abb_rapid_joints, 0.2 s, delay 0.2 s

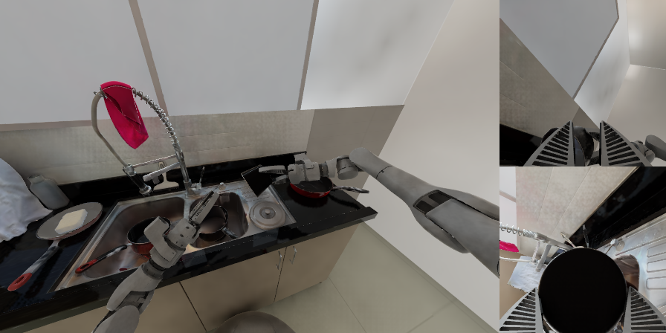R joints 3 -48 -45 -68 96 -66 33, 613 -47 179, 21 93 -29, 36 -35 -86, 109. L joints 85 12 -12 -114 -55 -3 -55, 443 163 210, 71 -55 44, -70 -55 45, 34. Base. Camera 51 26 559, 87 0 -50, 0 -100 0
T_ROB_R: MoveAbsJ [3.3,-47.6,-45.0,-67.8,96.0,-66.0,33.5], vmax, fine, tool0;
T_ROB_R: g_MoveTo 109.4;
T_ROB_L: MoveAbsJ [84.5,11.9,-12.0,-113.5,-55.1,-2.9,-55.1], vmax, fine, tool0;
T_ROB_L: g_MoveTo 33.8;
Set_base [0.0,0.0,0.0];

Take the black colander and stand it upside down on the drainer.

T_ROB_R: MoveAbsJ [16.9,-44.7,-53.7,-71.4,84.7,-68.2,25.3], vmax, fine, tool0;
T_ROB_R: g_MoveTo 103.4;
T_ROB_L: MoveAbsJ [87.1,11.2,-17.9,-112.6,-58.2,-4.9,-56.3], vmax, fine, tool0;
T_ROB_L: g_MoveTo 35.4;
